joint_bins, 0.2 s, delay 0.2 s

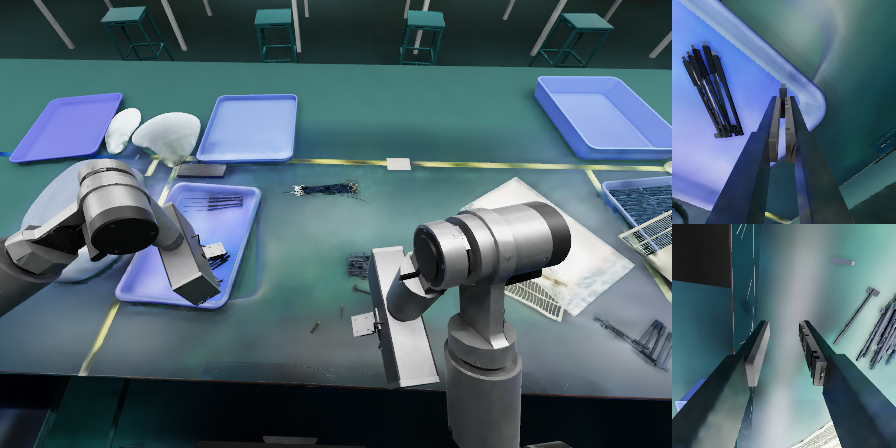R joints 140 -93 -100 -88 8 137 -84, 370 -230 94, 0 0 -100, 99 14 0, 24. L joints -135 -108 139 -62 -23 103 2, 474 104 53, 1 0 -100, -82 -58 0, 4. Camera 274 -154 584, 55 1 -83, 3 -100 0

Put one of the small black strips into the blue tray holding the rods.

128 128 128 128 128 128 128 69 131 131 128 131 129 121 131 0
